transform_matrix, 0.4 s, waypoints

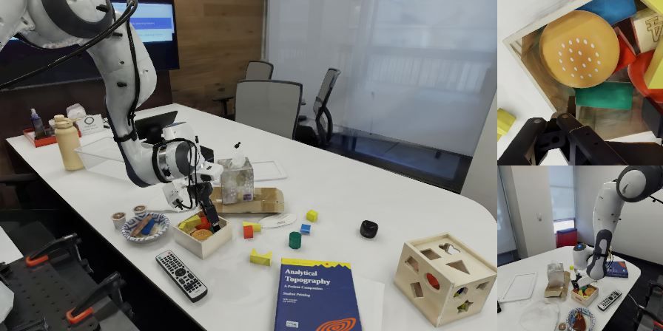R 583 6 51, 13 -22 -97, 45 88 -14, 67. Camera 35 -599 642, 69 58 -43, 64 -77 -1
matrix: -0.881 0.454 0.135 0.583 0.420 0.880 -0.221 0.006 -0.219 -0.138 -0.966 0.051; gripper: 0.067

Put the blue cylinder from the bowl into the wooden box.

matrix: -0.879 0.459 0.128 0.566 0.427 0.878 -0.215 0.007 -0.211 -0.134 -0.968 0.137
